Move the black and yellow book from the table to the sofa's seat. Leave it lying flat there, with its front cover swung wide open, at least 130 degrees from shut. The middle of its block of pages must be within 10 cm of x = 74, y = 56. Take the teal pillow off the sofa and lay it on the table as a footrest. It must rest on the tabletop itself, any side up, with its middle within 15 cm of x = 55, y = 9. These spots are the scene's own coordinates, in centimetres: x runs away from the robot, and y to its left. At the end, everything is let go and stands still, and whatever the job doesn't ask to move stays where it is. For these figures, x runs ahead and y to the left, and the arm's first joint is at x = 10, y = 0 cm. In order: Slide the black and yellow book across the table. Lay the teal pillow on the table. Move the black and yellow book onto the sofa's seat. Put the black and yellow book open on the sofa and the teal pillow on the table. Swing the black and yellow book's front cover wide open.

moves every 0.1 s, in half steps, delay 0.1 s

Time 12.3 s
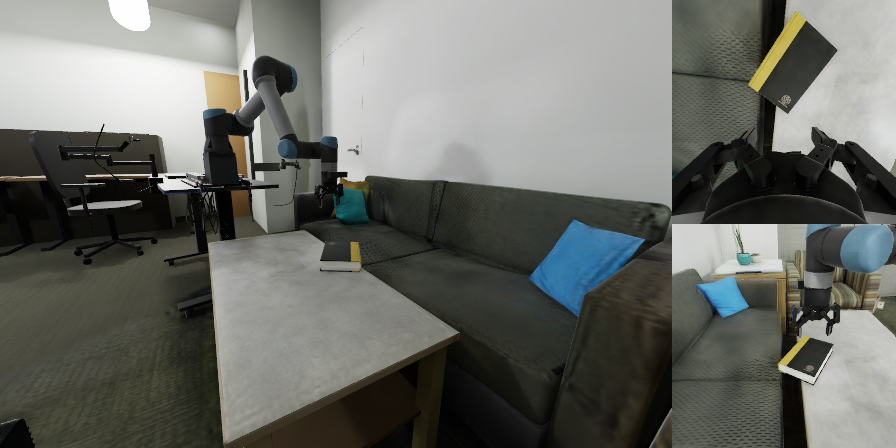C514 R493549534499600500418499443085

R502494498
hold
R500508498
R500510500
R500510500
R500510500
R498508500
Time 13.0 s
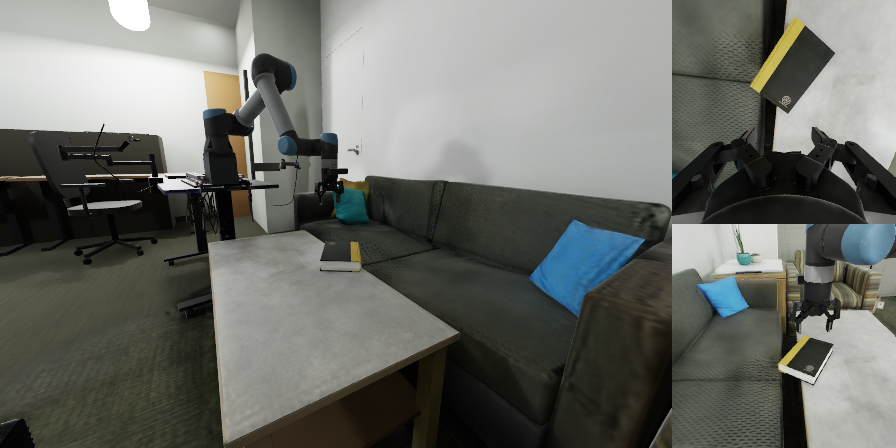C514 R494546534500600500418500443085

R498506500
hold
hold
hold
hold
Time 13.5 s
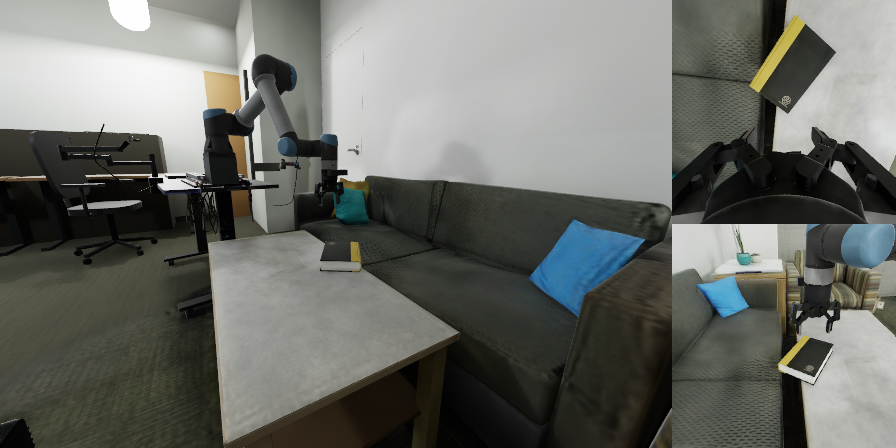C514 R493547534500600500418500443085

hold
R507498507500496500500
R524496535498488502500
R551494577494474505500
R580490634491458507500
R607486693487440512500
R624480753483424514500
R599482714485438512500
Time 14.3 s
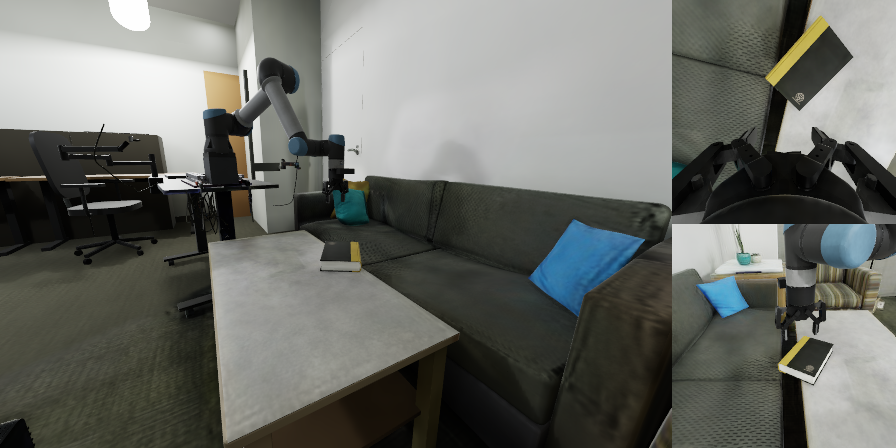C514 R502546548497600496428496431085

R602478756483428512500
R571482693487446510500
R573476749483434510500
R552482693487448508500
R554474760483432510500
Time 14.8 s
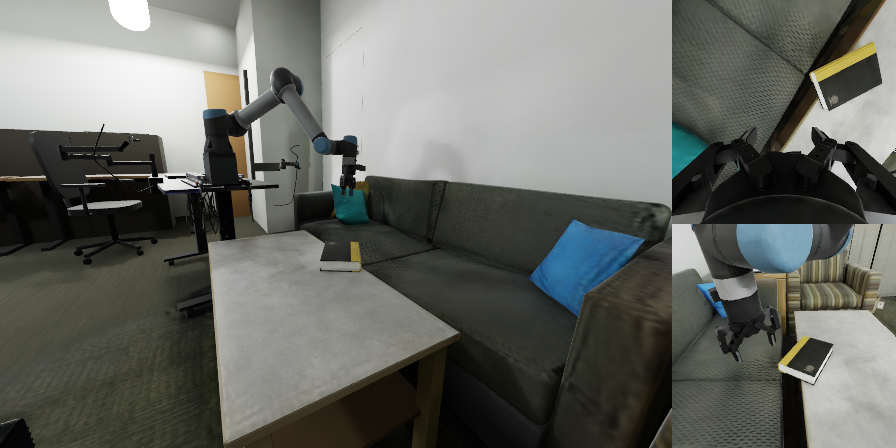C514 R517543582495599487456486412085

R538480705487448508500
R533470772483432510500
R521476713487448508500
R510466777481432508500
R502474713485448506500
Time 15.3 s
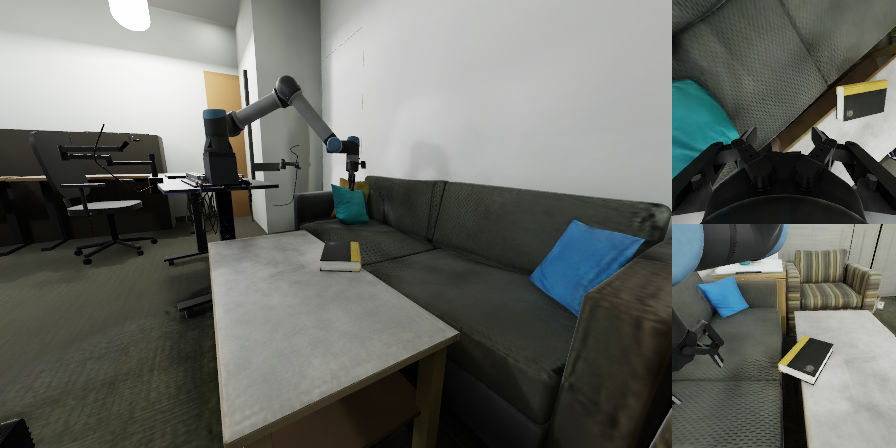C514 R523539614496598478483478404085

R489466771481434506500
R486474709485450506500
R470464759483438506500
R473472698486454504500
R455466737484444504500
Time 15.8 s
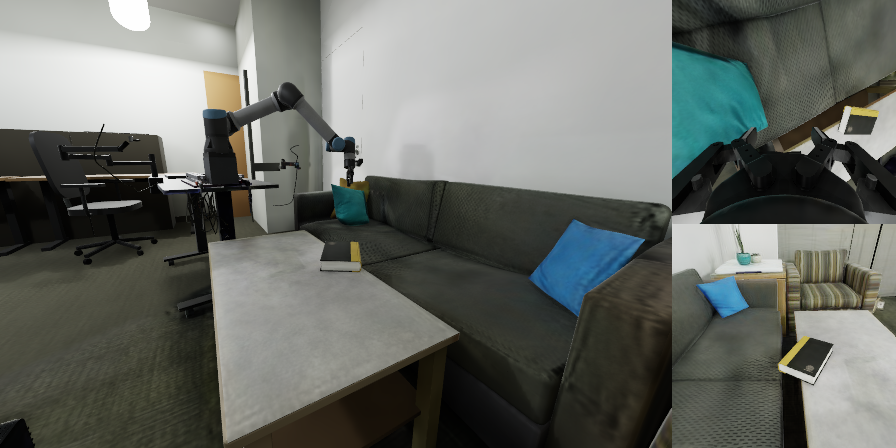C514 R522534653502595469515469406085

R439462755482440504500
R445470706484452504500
R437468707484452504500
R436472680486456502500
R445476647488464501500
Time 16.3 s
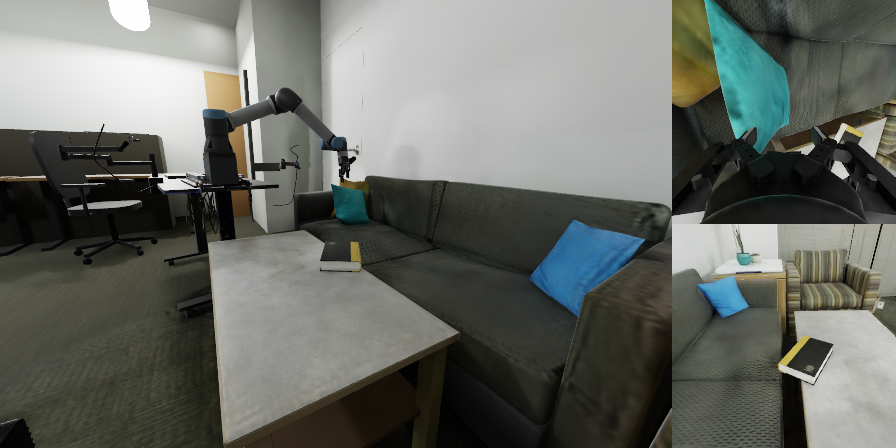C514 R515529686509592463540462417085

R460484603492474501500
R473490564494484501500
R484496534498492500500
R492498517
R495500509
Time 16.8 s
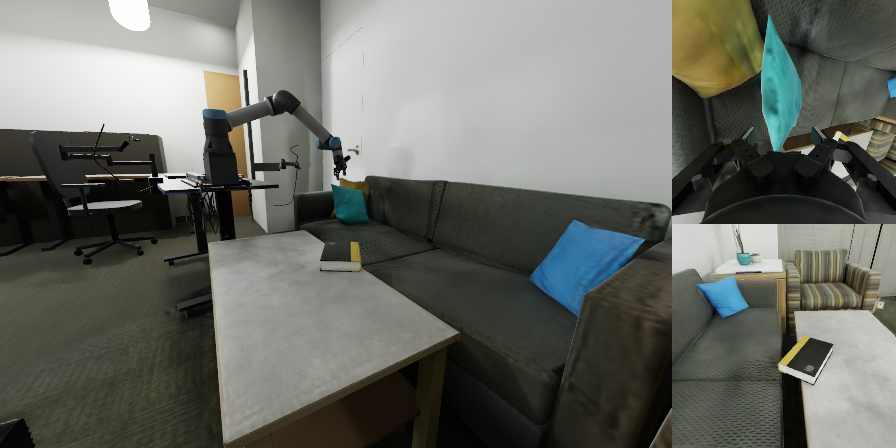C514 R510527701514591460550459424085

R496500504
hold
hold
hold
hold
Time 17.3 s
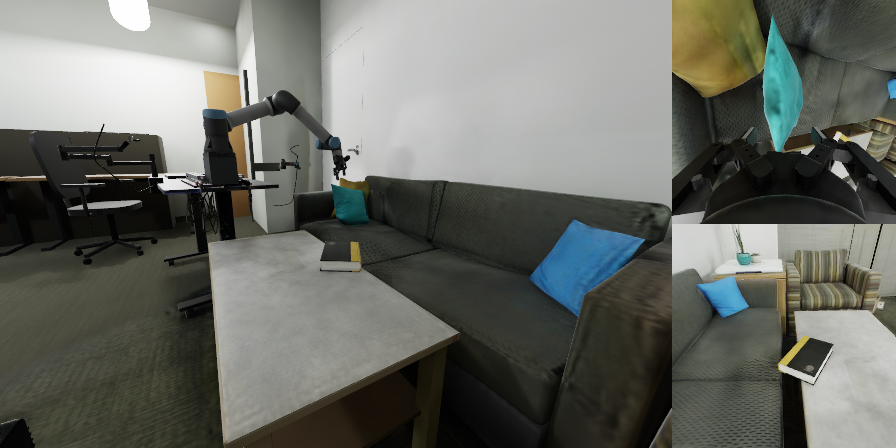C514 R509527702514591461550459424085

hold
R506556483500498500500
R510660450500496500500
R508712431500494500500
R507688437
R503634453
R503576471
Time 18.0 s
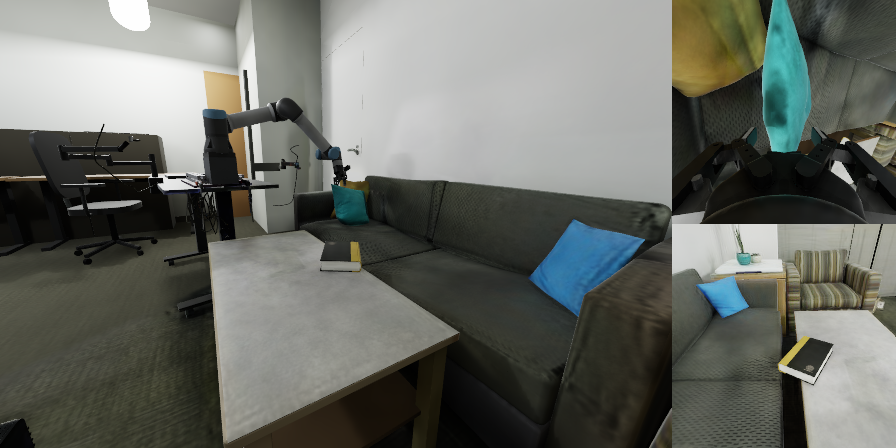C514 R510547696515591461552459425085

R502538484
R503514492
hold
R502490502
R502486504
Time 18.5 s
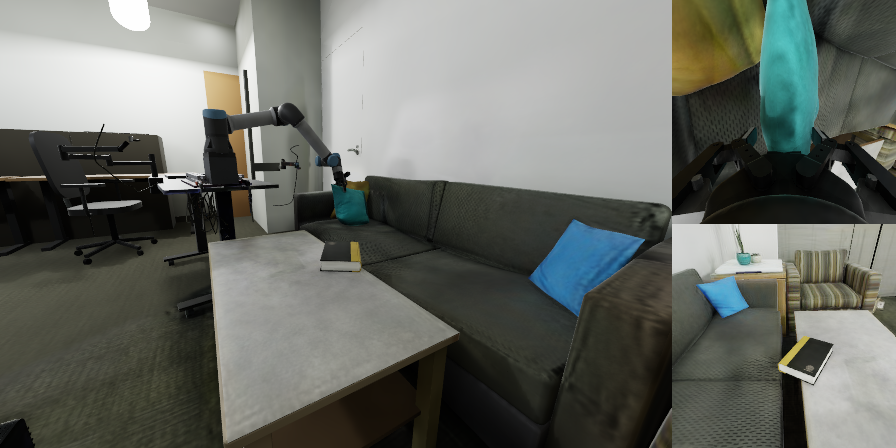C514 R510555693516591461553459426085

R500486504
R500486504
R498486504498500500460
R498486504498500500460
R498486504498500502460
R501488506
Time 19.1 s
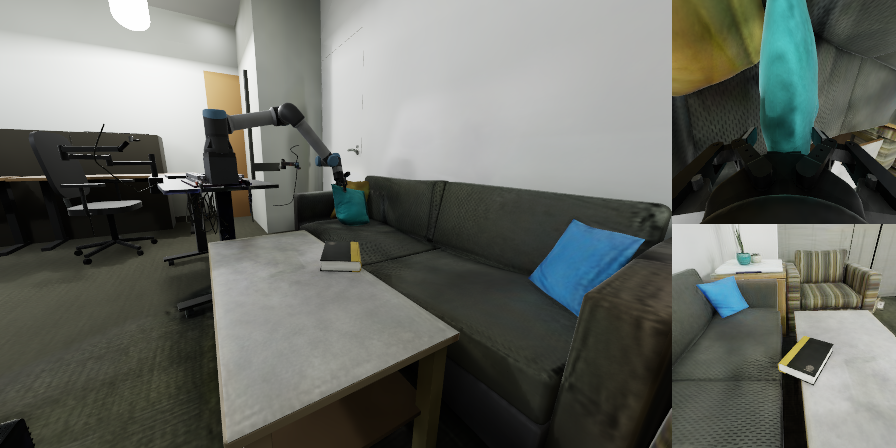C514 R510555692516591461553459426080

R501488506500500500460
R501492506502500500460
R501494506502500500460
R501494506502500500460
R501494506
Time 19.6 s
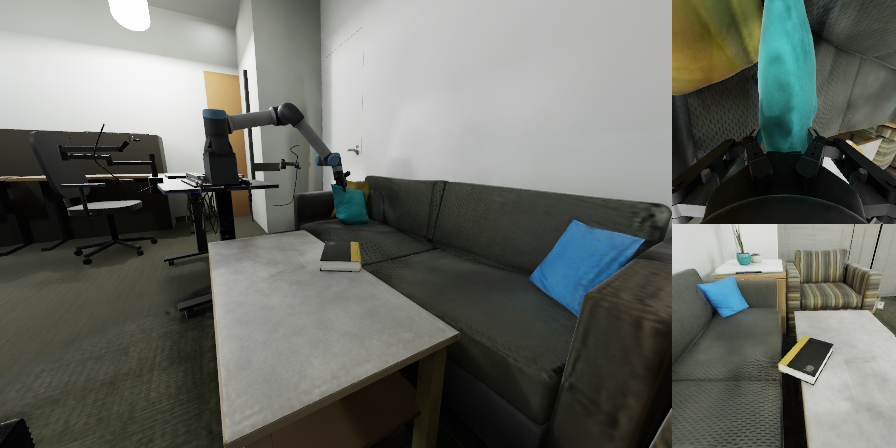C514 R510554692515590460553458426064

R499494506
R499494506
R501494506
R501494506
R501494506
R501494506
R501494506
R499482508
R499470510
R499458510
R501450510
R503434508
R503420508
R505400506
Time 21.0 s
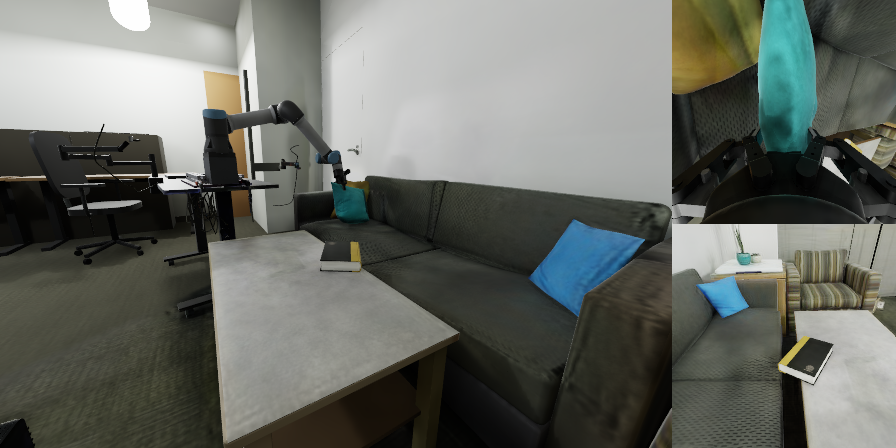C514 R510550693515591460553459426064

R504384502
R507378495
R511378489
R514380482
R516382478
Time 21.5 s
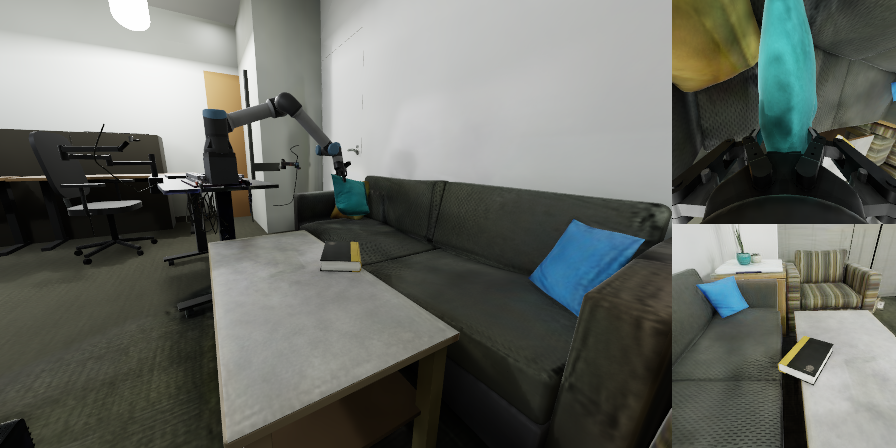C514 R511535692515591460553459426064

R514408482
R511432489
R507456495
R504472500
R504480500
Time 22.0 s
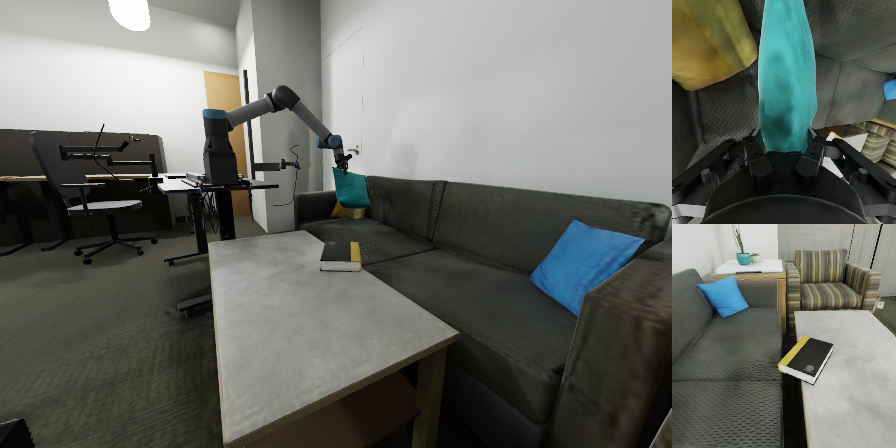C514 R512524690515591460553459426064

R502484502
R502488502
R502492502
R500496502
hold
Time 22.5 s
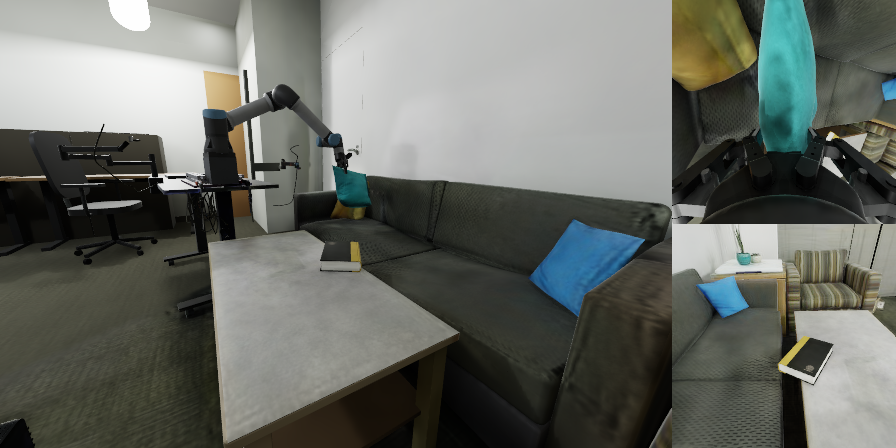C514 R512522690515591461553459426064

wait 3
R501504488498502500490
R507510453498506500490
R510520396498512500490
R511530330500520500490
R506538260500528500490
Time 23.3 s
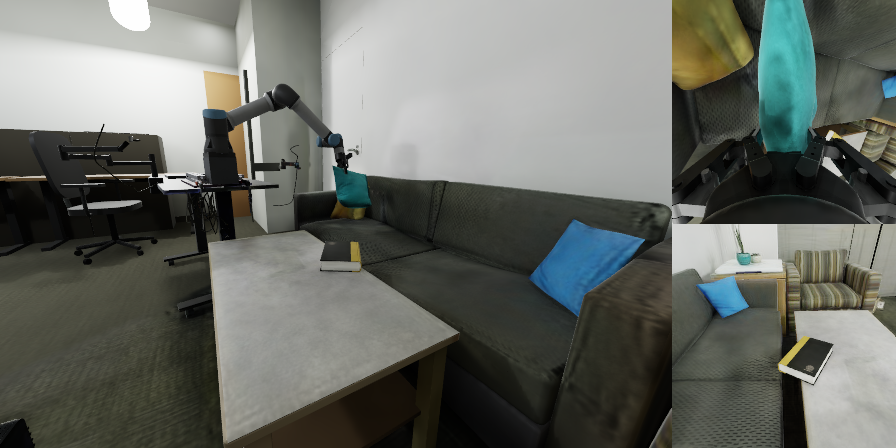C514 R513523685514591460551459425064

R502530294500524500490
R485534248500530500490
R460536205500536500490
R462528257500530500490
R428530210500536500490
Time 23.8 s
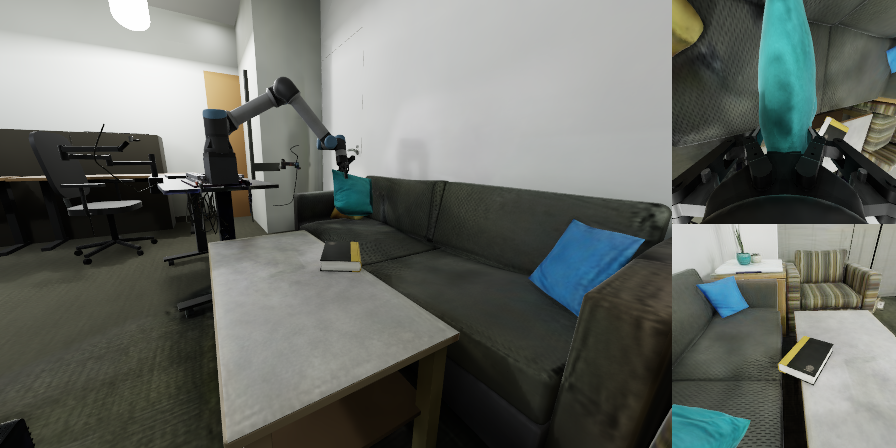C514 R512528649508591458540459418064

R439520286500526498490
R400522240502534498490
R417514302500526498490
R371514255500536498490
R396508315500528500490
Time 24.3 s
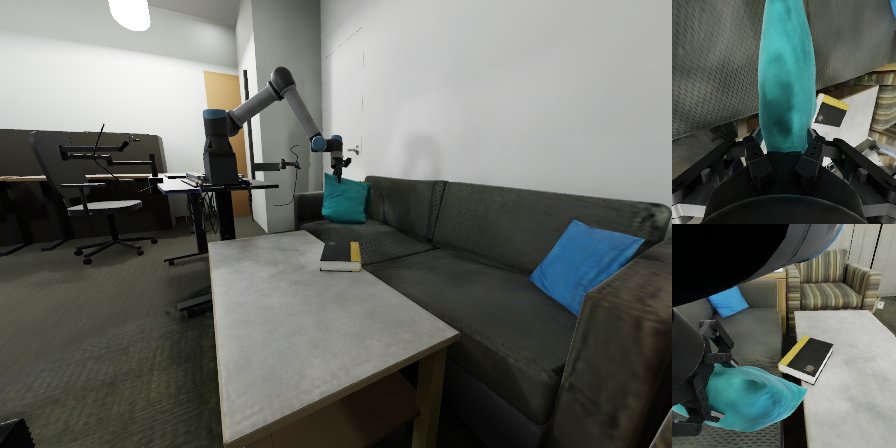C514 R501532612501591458526459412064

R343506274500536500490
R374502329500528500490
R320498297500536500490
R358496349500528498490
R305490327500536498490
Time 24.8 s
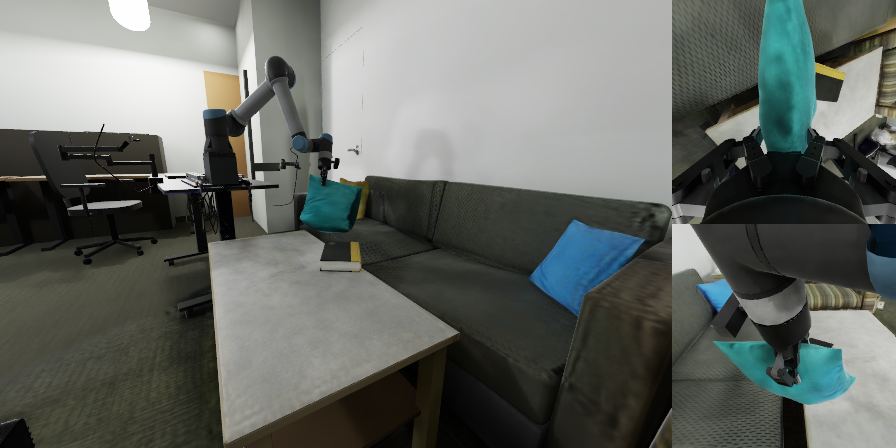C514 R480533582494591458511459409064

R259480327500542498490
R297482362500536500490
R262470370500540500490
R244460393500542500490
R296466423500534500490
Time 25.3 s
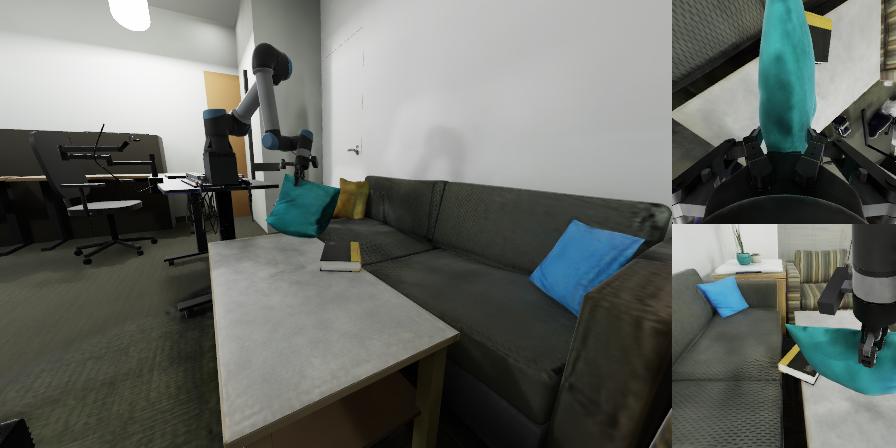C514 R449531558486591460493459409063

R282458439500536498490
R284452459500536498490
R283446473500536498490
R299444487498534500490
R333450499498530500490
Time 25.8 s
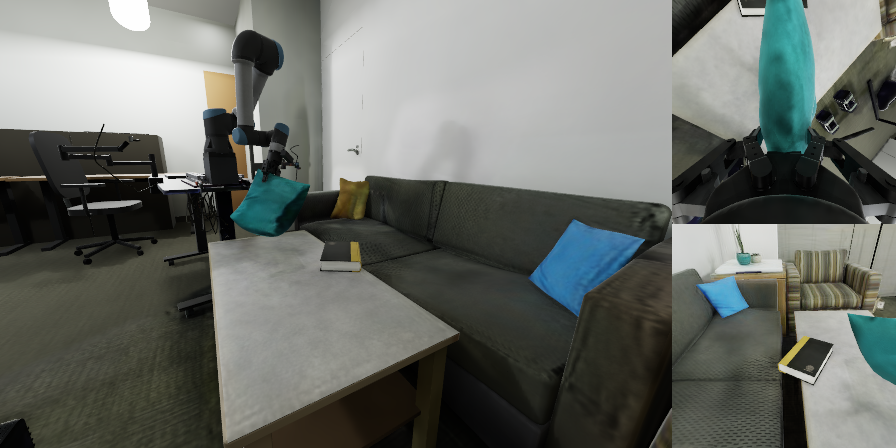C514 R415524549479591464475459412063

R378460506498522500490
R422474505500514500490
R454484503500508500490
R476492501
R488496501
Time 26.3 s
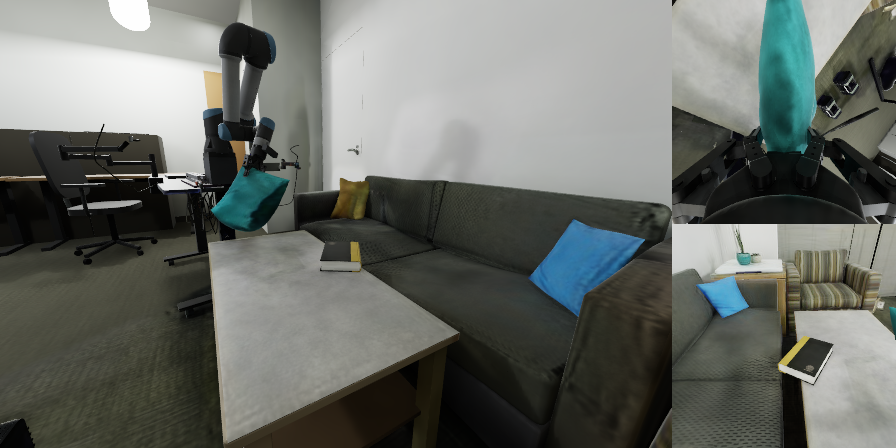C514 R397519549475591466466459415063

R496498500
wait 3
R502508498
R505530493
R509564489
R510600485
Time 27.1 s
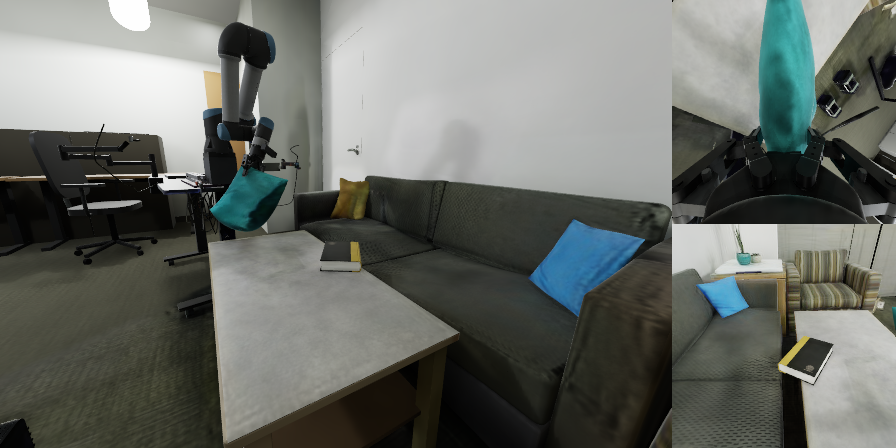C514 R397519549475591466466459416063

R507634487
R501654494
R494662503
R487652510
R485622514
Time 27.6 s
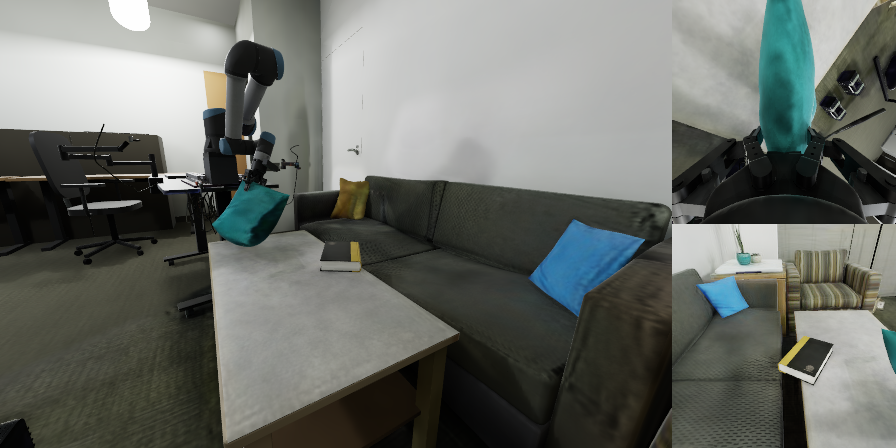C514 R398538547475591466465459416063

R487584512
R491552509
R495530507
R496516504
R498510502
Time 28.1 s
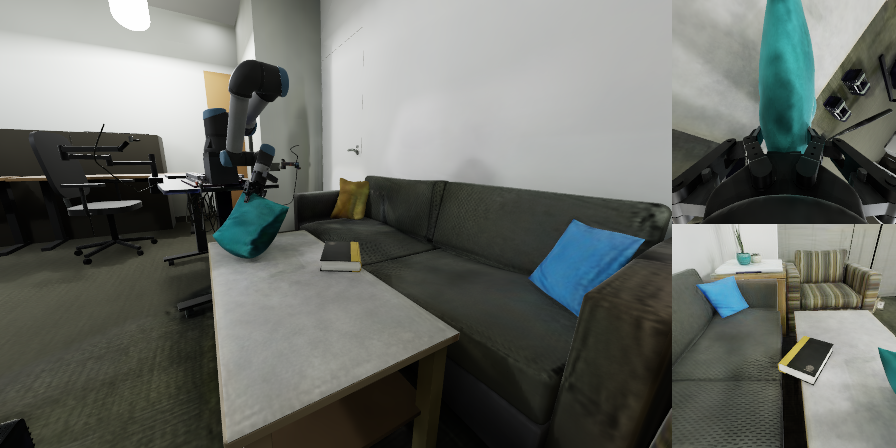C514 R396550548475591466465459416063

R500506502
hold
hold
hold
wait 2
R500498500500500500522
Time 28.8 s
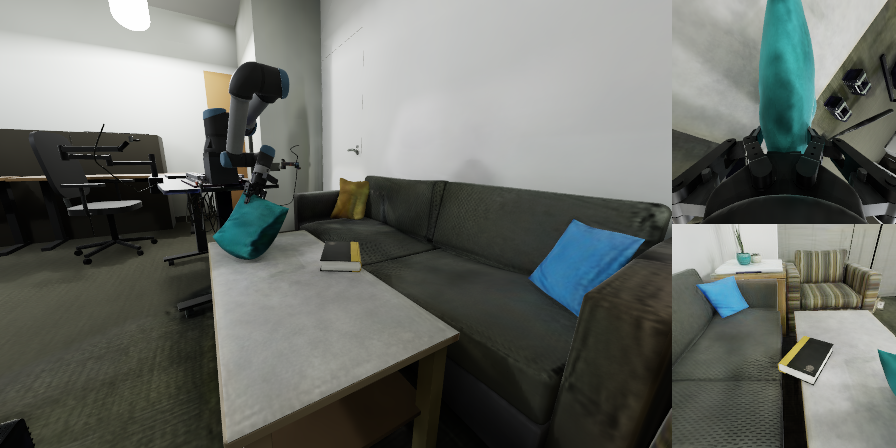C514 R396551548475591466466459416063

R500498500500500500522
R500498500500500500522
R500498500500500500522
R500498500500500500521
R500498500500500500507
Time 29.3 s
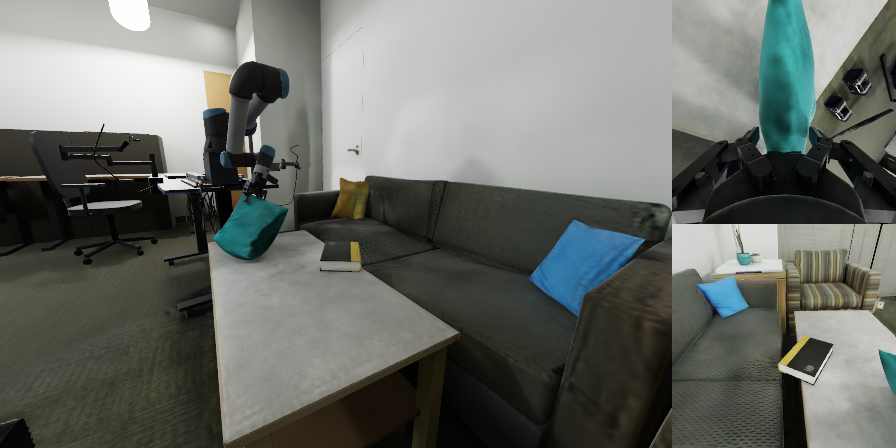C514 R396551548475591466466459415081

hold
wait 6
R507470509
R514440518
R519412526
R524394533
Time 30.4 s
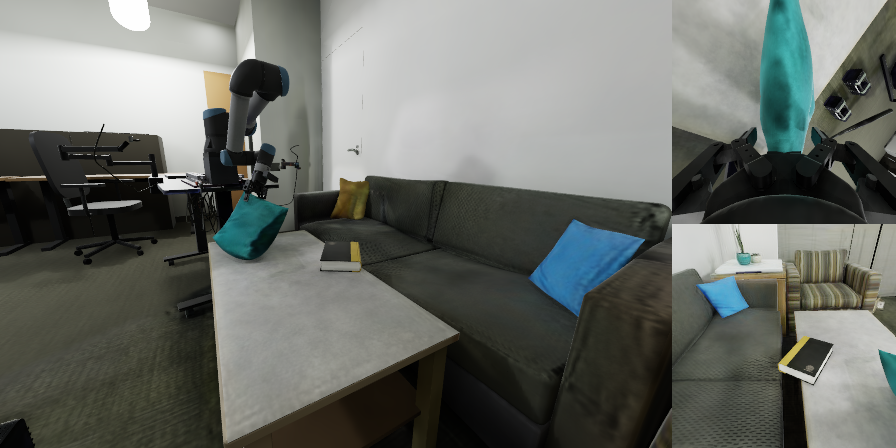C514 R397548549475591466466459415085

R519374526
R512360519
R507348511
R503342506
R500378504
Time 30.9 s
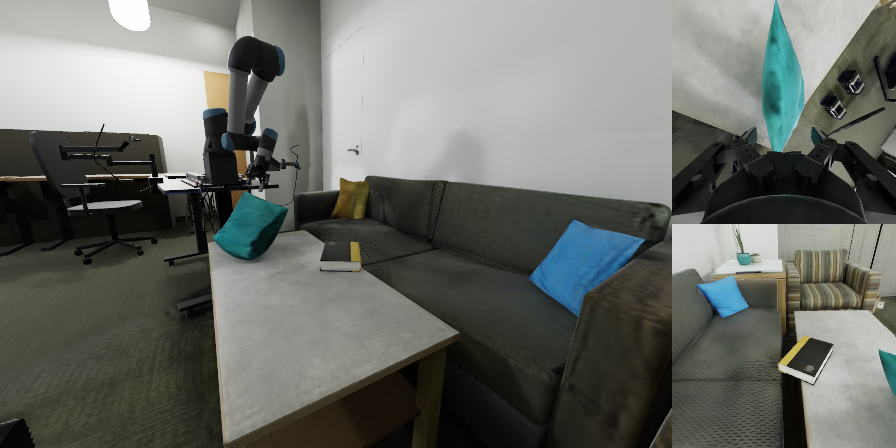C514 R400529553475591466466459415085

R498416504
R498452502
R498476502
R498490500
R498496500
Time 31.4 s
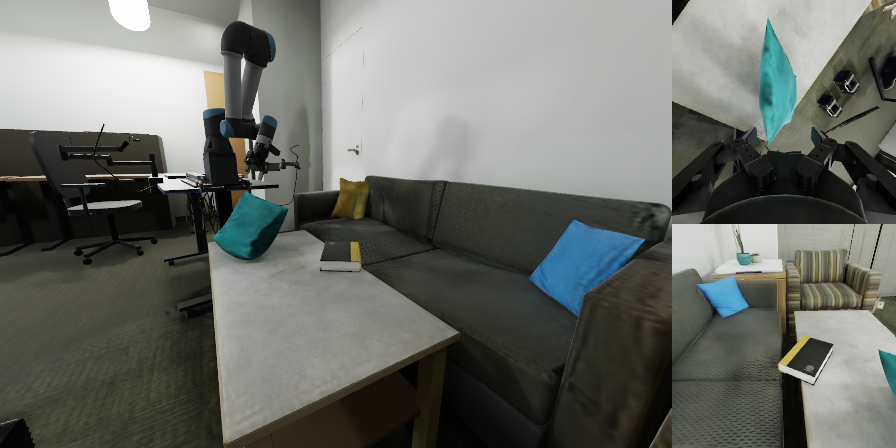C514 R400516553475591466466459415085

hold
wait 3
R506504495
R518510484498500500500
R539520469496498500500
R567534450492494503500
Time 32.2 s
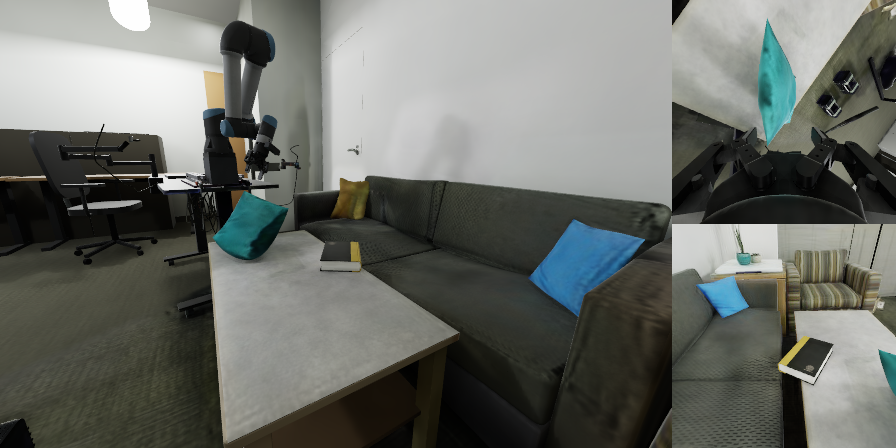C514 R400516552475591466466459416085

R595548431488490503500
R623562415486486504500
R650576404484484504500
R674590399482482504500
R696602399480480504500
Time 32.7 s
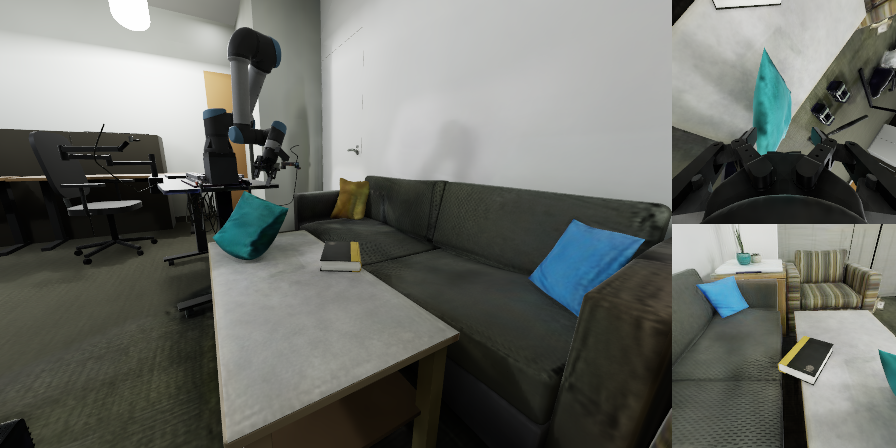C514 R415523542476588459471453417085

R712614403476478505500
R667590428482482504500
R674598438480482502500
R683604449480482502500
R704618456478480503500
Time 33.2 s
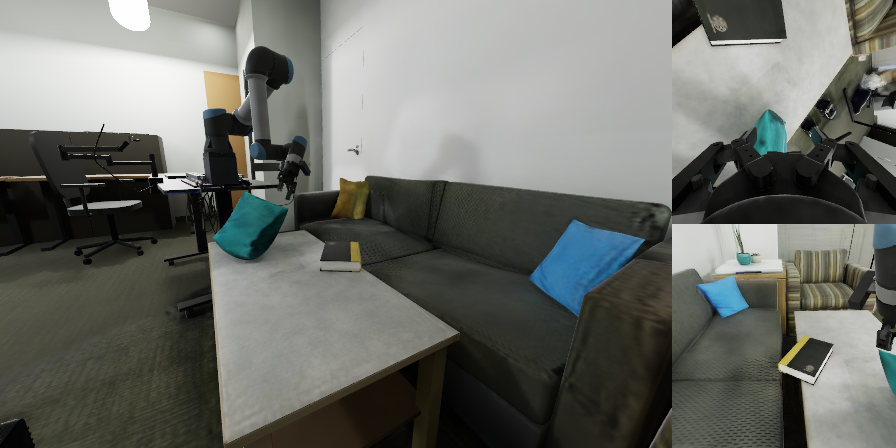C514 R443537528479583448480444420085

R718628467476478503500
R721634481474476501500
R715634497474476501500
R703632513474478501500
R689626529476478501500
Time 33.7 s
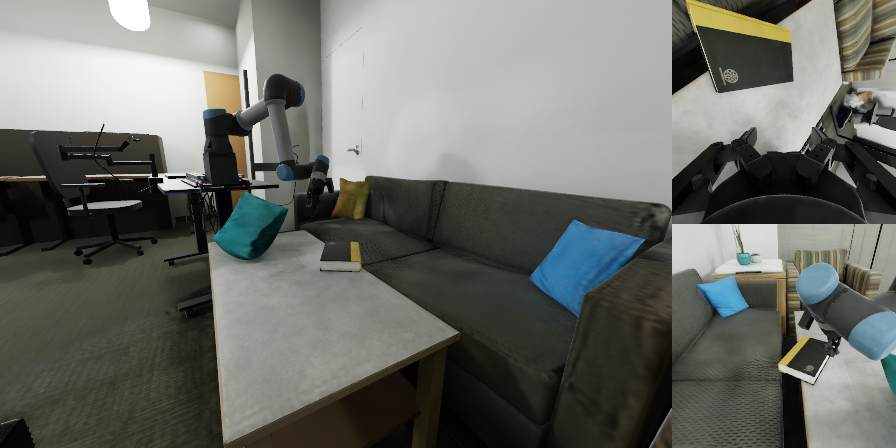C514 R475555523485575435488434426085

R670618541476480499500
R649608549478482499500
R627596554480484498500
R605584552484486498500
R582570551486488500500
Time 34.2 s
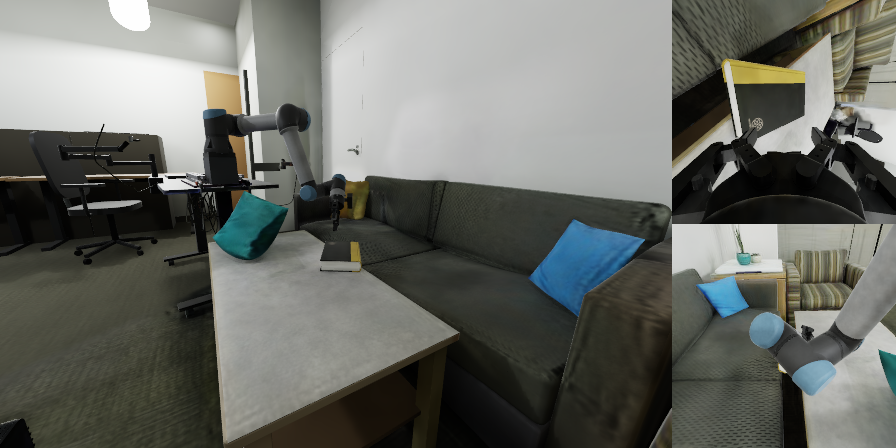C514 R501572528493566425495425434085

R563558543490490499500
R542542533492492501500
R525530523494494501500
R514520515
R505514509
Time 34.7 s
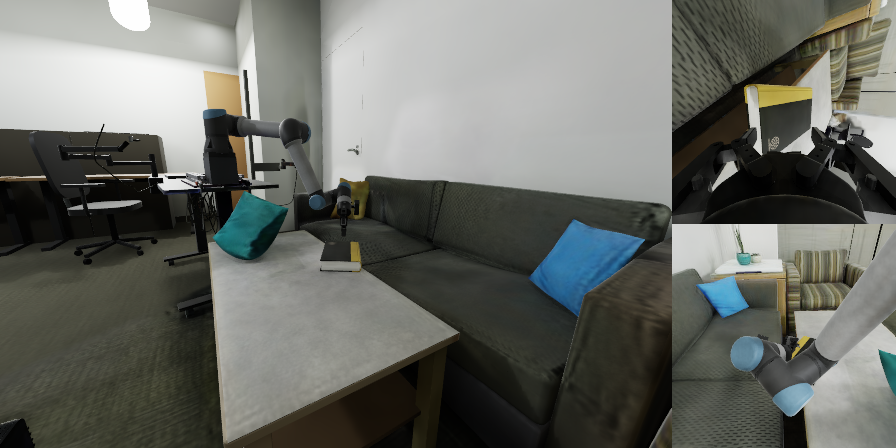C514 R510579533497562422497422438085

R501510506
R498508504
R498508504
R498506502
R498504502
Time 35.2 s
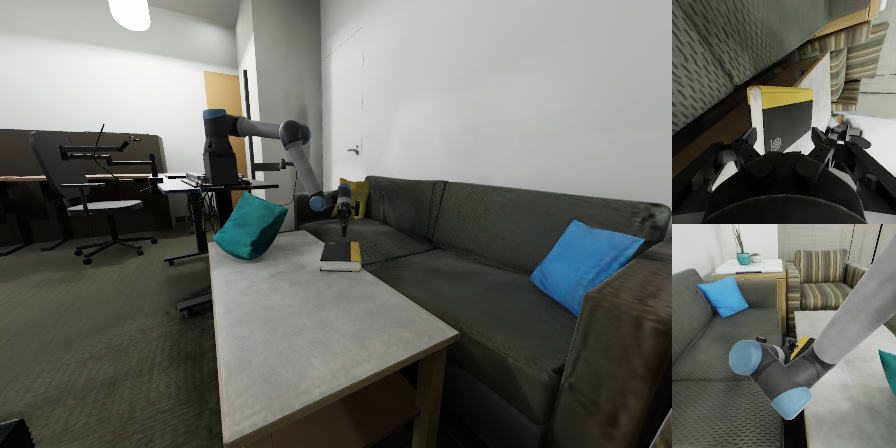C514 R511580534497561421498421439085

hold
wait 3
R502510496
R501522492
R503534490502502500500
R503542488
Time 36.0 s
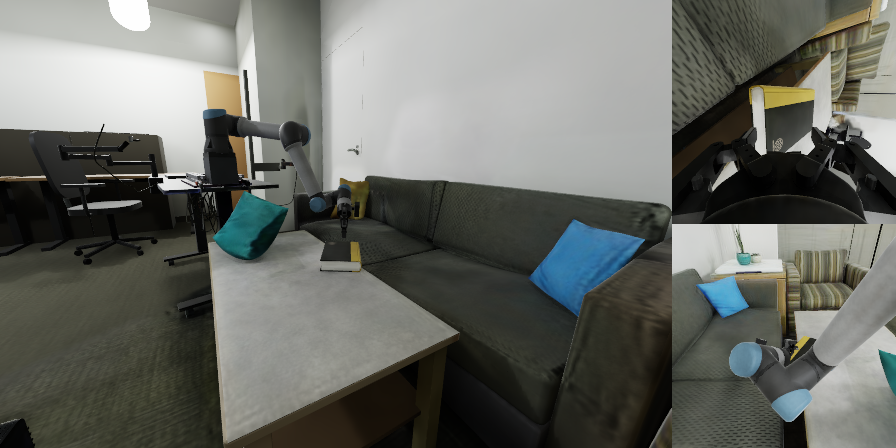C514 R511581534497561421498421439085

R502546486
R500548484
R501538488
R500538486
R500538486
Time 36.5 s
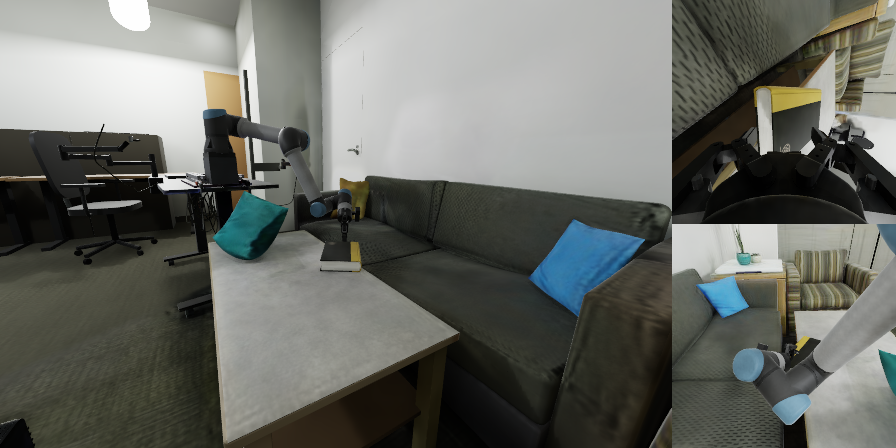C514 R511588532497562421498421438085

R500540486500502500500
R500542486
R500542486
R500538486
R501536488
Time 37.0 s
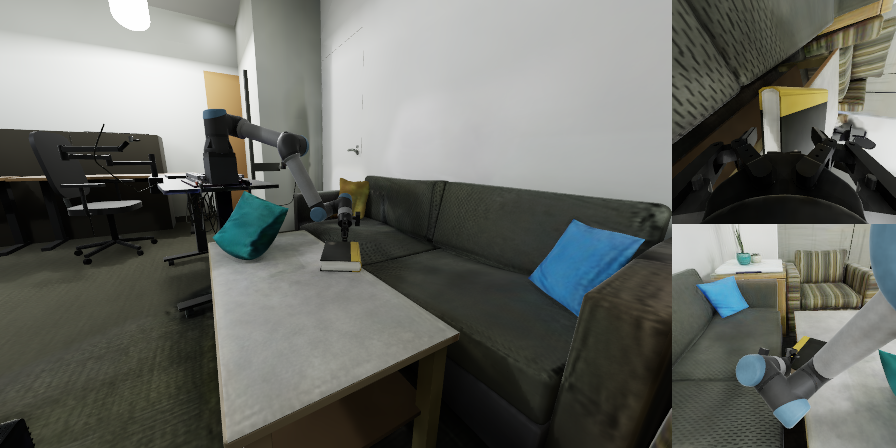C514 R511594531497562421497421438085

R499530488
R498522486
R498516482
R497510478
R497508478
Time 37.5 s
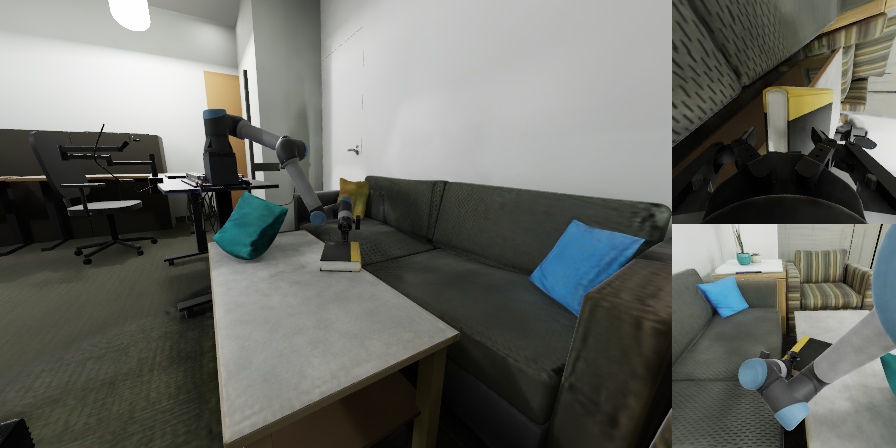C514 R511597529497562421497421438085

R497506478
R500504480
R500504480
R500504482
R498504484
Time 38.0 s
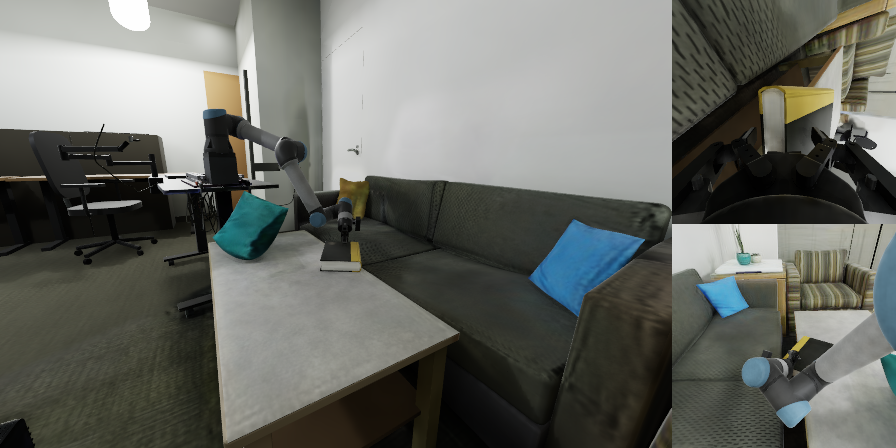C514 R511598526496562421497421438085

R498502484
R498502486
R499502488
R501502488
R501502488
